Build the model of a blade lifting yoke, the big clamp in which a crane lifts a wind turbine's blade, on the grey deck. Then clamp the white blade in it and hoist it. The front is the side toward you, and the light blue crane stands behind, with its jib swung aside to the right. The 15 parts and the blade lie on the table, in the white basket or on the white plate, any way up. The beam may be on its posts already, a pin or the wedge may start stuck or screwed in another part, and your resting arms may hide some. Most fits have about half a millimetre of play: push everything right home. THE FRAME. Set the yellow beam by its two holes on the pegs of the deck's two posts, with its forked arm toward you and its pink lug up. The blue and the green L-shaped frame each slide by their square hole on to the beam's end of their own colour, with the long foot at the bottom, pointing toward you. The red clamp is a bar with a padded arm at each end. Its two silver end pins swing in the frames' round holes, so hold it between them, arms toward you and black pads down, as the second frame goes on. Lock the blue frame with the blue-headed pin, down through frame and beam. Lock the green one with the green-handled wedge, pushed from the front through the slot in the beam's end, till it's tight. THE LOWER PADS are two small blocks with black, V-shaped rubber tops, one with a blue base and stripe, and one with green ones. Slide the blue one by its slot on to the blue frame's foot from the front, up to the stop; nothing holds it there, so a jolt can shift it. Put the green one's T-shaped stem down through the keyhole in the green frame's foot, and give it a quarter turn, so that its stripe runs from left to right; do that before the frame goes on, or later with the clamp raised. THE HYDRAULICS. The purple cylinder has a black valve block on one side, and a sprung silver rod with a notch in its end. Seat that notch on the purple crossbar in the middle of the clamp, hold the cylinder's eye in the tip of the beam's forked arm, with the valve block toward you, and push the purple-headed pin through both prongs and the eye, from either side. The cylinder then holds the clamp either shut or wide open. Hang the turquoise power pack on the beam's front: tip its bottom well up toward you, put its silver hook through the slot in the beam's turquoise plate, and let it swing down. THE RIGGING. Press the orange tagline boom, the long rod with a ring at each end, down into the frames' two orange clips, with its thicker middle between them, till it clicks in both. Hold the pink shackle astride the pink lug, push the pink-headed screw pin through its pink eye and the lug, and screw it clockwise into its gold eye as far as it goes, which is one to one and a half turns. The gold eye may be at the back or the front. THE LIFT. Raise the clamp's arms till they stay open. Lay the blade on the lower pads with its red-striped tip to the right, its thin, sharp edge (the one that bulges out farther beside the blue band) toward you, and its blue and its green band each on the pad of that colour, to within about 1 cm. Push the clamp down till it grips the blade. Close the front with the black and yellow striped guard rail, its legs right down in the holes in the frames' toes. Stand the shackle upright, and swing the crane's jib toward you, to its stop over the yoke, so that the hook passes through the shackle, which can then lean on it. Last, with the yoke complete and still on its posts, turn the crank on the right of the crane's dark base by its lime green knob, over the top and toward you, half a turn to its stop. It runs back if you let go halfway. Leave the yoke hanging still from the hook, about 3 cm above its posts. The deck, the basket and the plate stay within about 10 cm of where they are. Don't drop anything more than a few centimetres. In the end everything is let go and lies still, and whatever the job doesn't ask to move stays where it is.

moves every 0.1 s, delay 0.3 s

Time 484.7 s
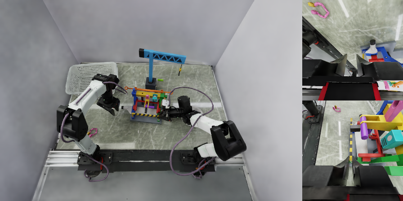C560 R517715344407536509510500600008 L452706345489599490545514588034

R500507500498502496493
R500507500497502496493
R500506500498502496493
R500506499498502496493
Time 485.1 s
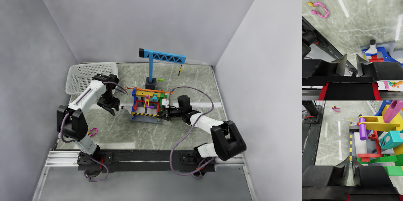C560 R517715344407536510510500599008 L452706345489599490545514588034

R500505499498501497493
R500504499
hold
hold
hold
